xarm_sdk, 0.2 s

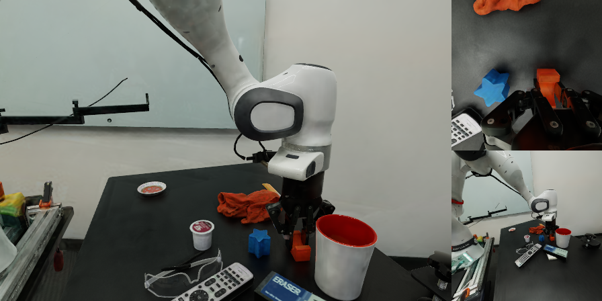R 601 -117 18, 0 0 -100, 98 -20 0, 29. Camera 322 -488 346, 31 91 -28, 95 -32 0
arm.set_servo_cartesian([601.4, -117.3, 18.0, -179.8, 0.0, 78.4])
arm.set_gripper_position(282)

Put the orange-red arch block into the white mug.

arm.set_servo_cartesian([599.9, -117.0, 47.1, -179.9, 0.0, 78.4])
arm.set_gripper_position(0)
